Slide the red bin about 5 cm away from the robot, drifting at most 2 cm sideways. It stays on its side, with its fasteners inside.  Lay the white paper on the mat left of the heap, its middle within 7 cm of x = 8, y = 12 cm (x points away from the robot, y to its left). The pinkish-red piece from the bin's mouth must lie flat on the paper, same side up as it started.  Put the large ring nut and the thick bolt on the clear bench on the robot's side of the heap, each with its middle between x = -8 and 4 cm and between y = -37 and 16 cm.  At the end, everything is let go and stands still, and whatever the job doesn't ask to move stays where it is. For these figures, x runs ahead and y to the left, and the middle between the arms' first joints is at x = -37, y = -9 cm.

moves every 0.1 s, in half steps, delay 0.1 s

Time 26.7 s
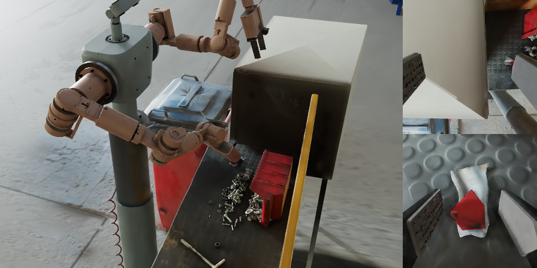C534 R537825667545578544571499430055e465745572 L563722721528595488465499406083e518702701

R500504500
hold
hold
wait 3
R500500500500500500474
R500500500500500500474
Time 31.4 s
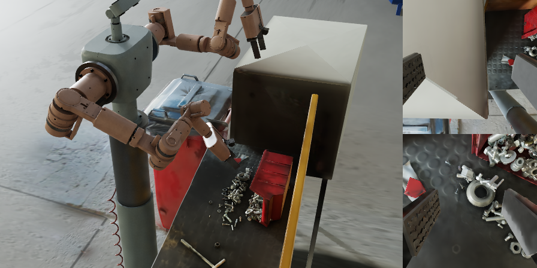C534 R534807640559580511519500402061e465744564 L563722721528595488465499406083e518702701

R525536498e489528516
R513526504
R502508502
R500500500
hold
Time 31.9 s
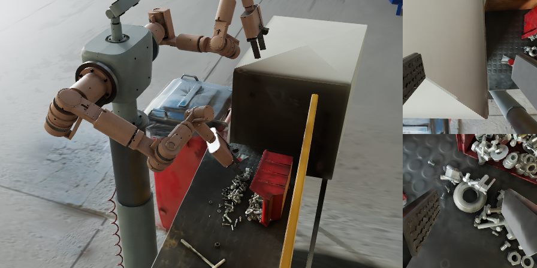C534 R537812637558581508514500401061e463747566 L563722721528595488465499406083e518702701

hold
R510514504
R519528505
R523536506
R524534504
R520530503
R517528505
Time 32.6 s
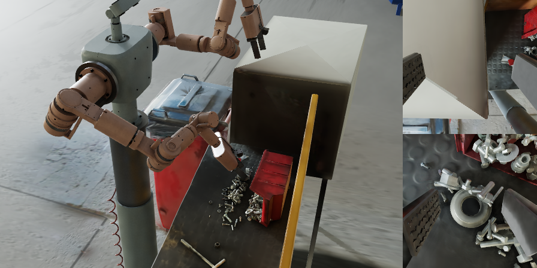C534 R543819638559580509515500401061e463749569 L563722721528595488465499406083e518702701

R510516504500500502482
R502504500500500502482
R500500500500500500492
R500500500500500500494e495508503
R500500500500500500494
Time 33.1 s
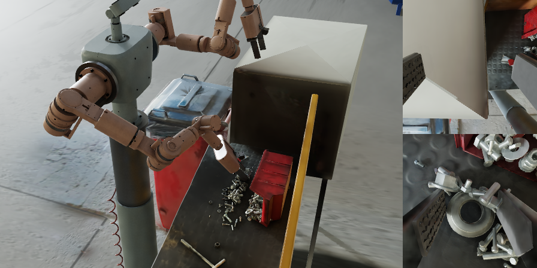C534 R544822639558581508515499401049e463750571 L563722721528595488465499406083e518702701

R500500500500502500494
R500500500500500500504
hold
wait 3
R493488507
R486474514
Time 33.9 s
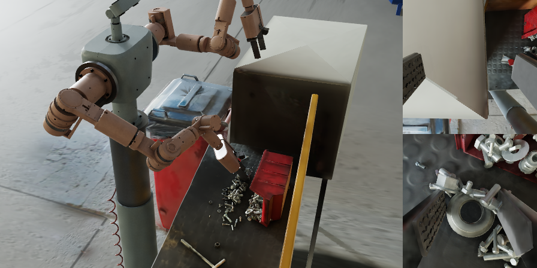C534 R544822639558581508515500401049e462751571 L563722721528595488465499406083e518702701

R467460515500506500500
R449452512500512500500
R426474494498520500500
R411498473498526500500
R397512463498528500500e468552499
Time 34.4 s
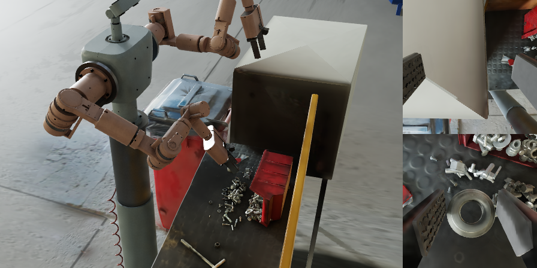C534 R531814639559581501502500400049e462751572 L563722721528595488465499406083e518702701

R391516458500530500500e461558502
R412534469500522500500
R438546482500510500500
R467542491
R485534495
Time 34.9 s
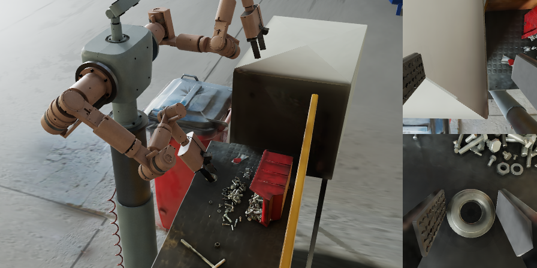C534 R510821633558581490484500401049e455762572 L563722721528595488465499406083e518702701

R494518499
R498506500
hold
hold
R500500500500500500515
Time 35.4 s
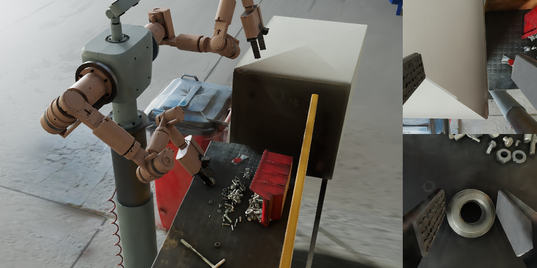C534 R509824632558581490483500401049e453764571 L563722721528595488465499406083e518702701

R500500500500500500515
R500500500500500500507
hold
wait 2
R501482496
R503462494
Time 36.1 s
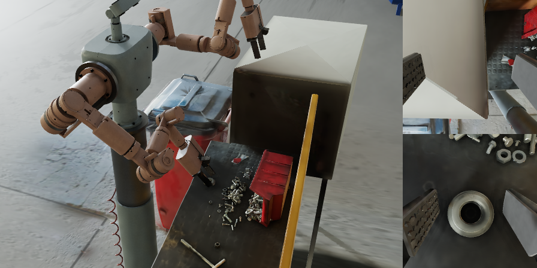C534 R509823632558581490483500401063e453763571 L563722721528595488465499406083e518702701

R508444477500508502486
R512436461500514502486
R519452430502534502494
R524474403503552505500
R527482383505562507500
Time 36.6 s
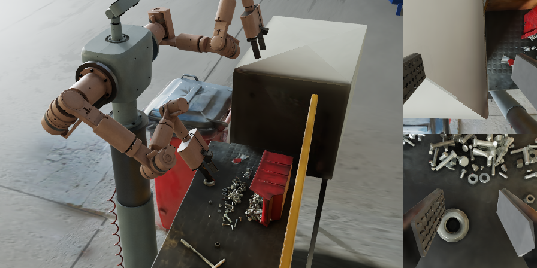C534 R512812621554582481466501406051e457759570 L563722721528595488465499406083e518702701

R529482373505566507500
R526482375503566507500
R525482381503562507500
R523498408503544507500
R521516433501528504500
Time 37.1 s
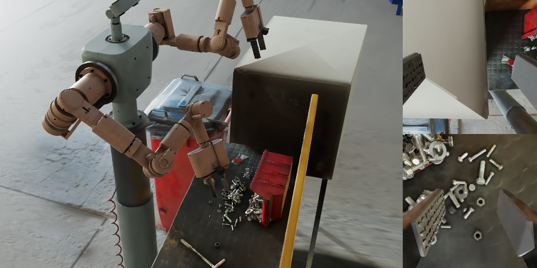C534 R519808591532586460421500439051e459755566 L563722721528595488465499406083e518702701

R517528458502514500500
R512536474
R504524487
R501508496
hold
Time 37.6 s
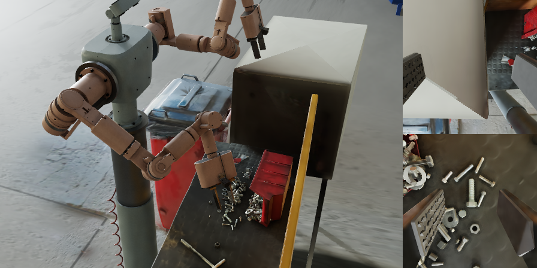C534 R522813583527587458415500447051e458756564 L563722721528595488465499406083e518702701

hold
R507516485491500494463
R515532472482498489464
R513540470481498491485
R515540472485500493500
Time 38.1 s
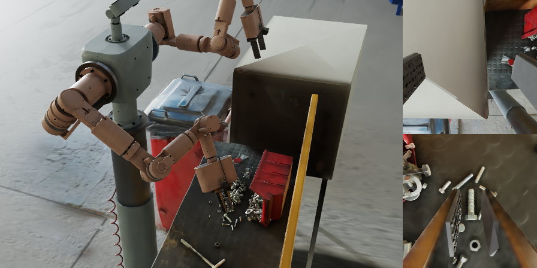C534 R524817579531582451416500446018e457758564 L563722721528595488465499406083e518702701

R512536478492500497500
R511530484
R506516489500500500490
R501506494500500500491
hold
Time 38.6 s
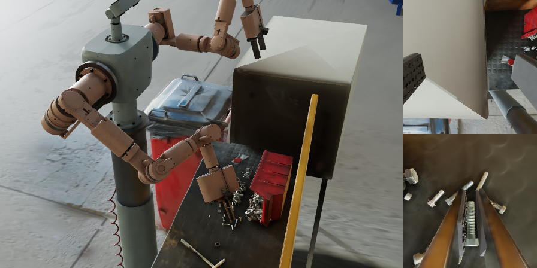C534 R527824574533578447416499446007e455760564 L563722721528595488465499406083e518702701

hold
hold
hold
R498480502500500500495
R493460503500500500495
R475454514500500500495
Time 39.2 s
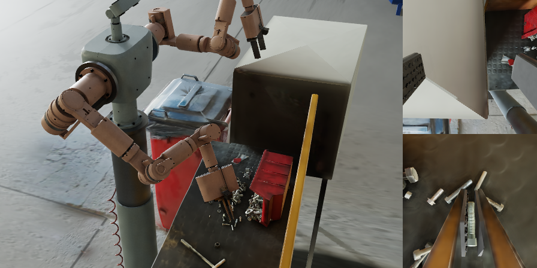C534 R526822575533579448416499446003e455760564 L563722721528595488465499406083e518702701

R462452522
R433474540
R410496554
R500500500500500500505
R500500500
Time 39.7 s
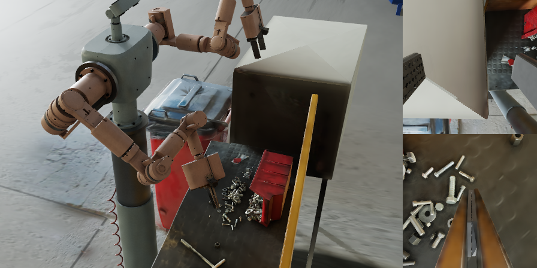C534 R514815582533579448416499446000e454761564 L563722721528595488465499406083e518702701

R483496503
R482502511
hold
hold
R518500499500500500514
R536498500500500500514
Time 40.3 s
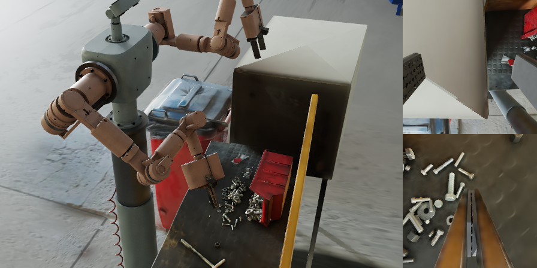C534 R513815582533579447415500447003e454761565 L563722721528595488465499406083e518702701

R546504491500500500507
R553510488
R537522482
R519528481
R506518487
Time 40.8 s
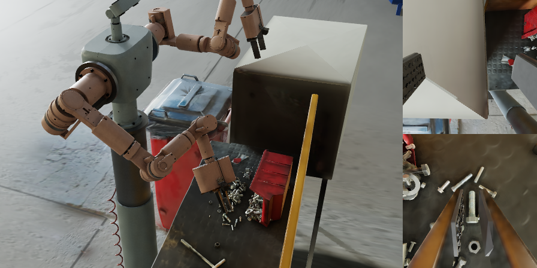C534 R524818579533578448416500446014e457759566 L563722721528595488465499406083e518702701

R501506494
hold
hold
R505510493
R508520485
R511524482502502500500
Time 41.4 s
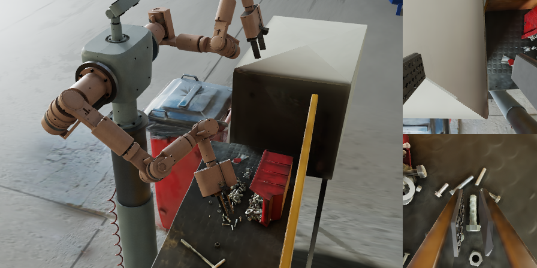C534 R525821577534578448416500446014e456759565 L563722721528595488465499406083e518702701

R511526480
R506516487500502500492
R501504496500500500492
hold
hold
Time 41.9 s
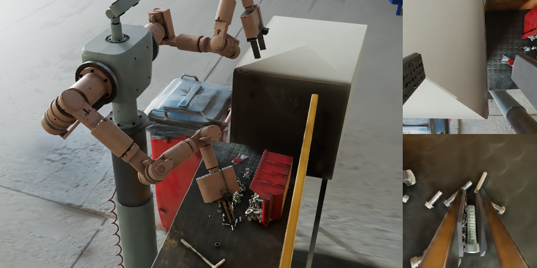C534 R526824574533579448415500447008e455760564 L563722721528595488465499406083e518702701

hold
hold
R502480500500500500495
R502458500500500500495
R491448509500500500495
R477446519500500500504
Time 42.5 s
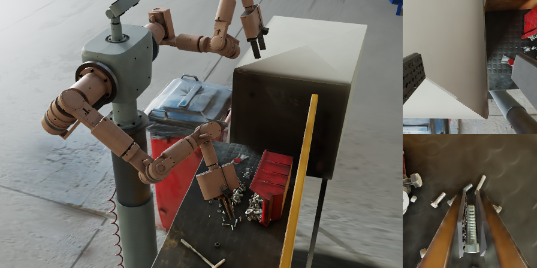C534 R526820575533579448415500447008e456759563 L563722721528595488465499406083e518702701

R441472537
R413498551
R397512558
R395512560
R419528548e467544531
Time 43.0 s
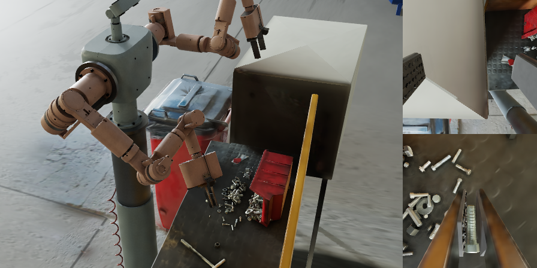C534 R508815585533579448415500448008e453762565 L563722721528595488465499406083e518702701

R444544535e466542525
R469540519
R485532508
R495516503
R498506500
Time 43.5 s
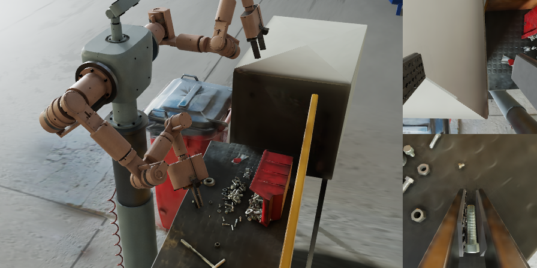C534 R497823591533579448415500447008e447770570 L563722721528595488465499406083e518702701

hold
hold
R500500502500500500522
R500500502500500500522
R500500500500500500510
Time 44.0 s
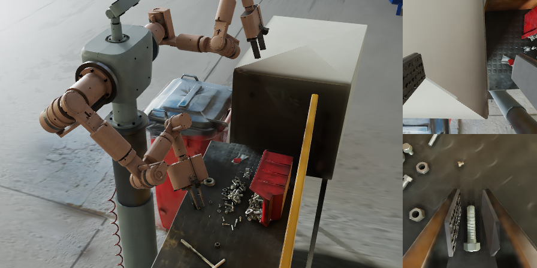C534 R497824591533579448415500447024e447770570 L563722721528595488465499406083e518702701

hold
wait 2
R500486500
R500472500
R506450503509500506540
R509432506519500509540
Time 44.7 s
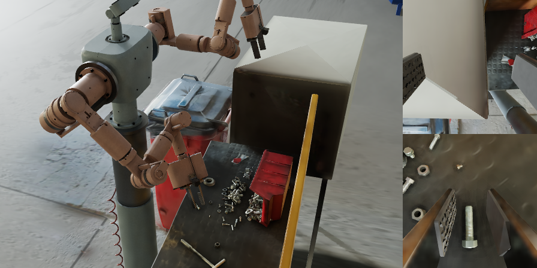C534 R497820592532580449415500447041e448769569 L563722721528595488465499406083e518702701

R515426507530502517516
R519428509539502524500
R517446505532502517500
R512464502521502509500
R504484501509500506500e513480484
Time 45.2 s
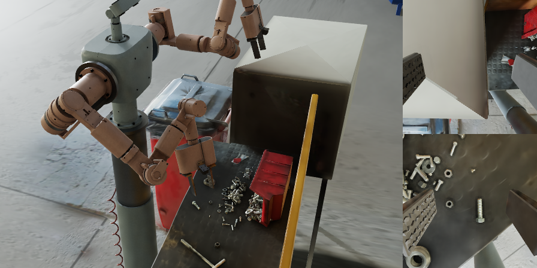C534 R500804594519594471415501447069e455760565 L563722721528595488465499406083e518702701

R502494498e508486489
hold
hold
hold
hold
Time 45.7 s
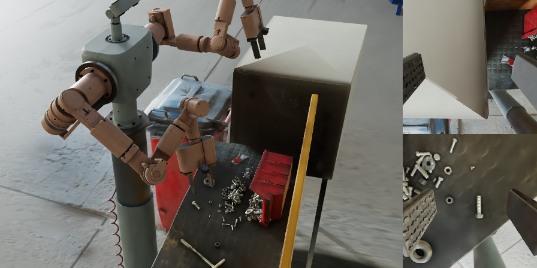C534 R500803594517595474415500447069e456758563 L563722721528595488465499406083e518702701

hold
hold
hold
hold
hold
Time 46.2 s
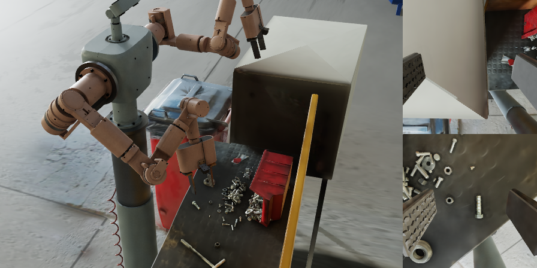C534 R500803594517595474415500447069e456758563 L563722721528595488465499406083e518702701

hold
hold
hold
hold
hold
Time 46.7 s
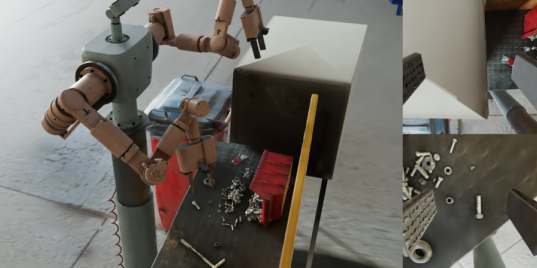C534 R500803594517595474415500447069e456758563 L563722721528595488465499406083e518702701

done
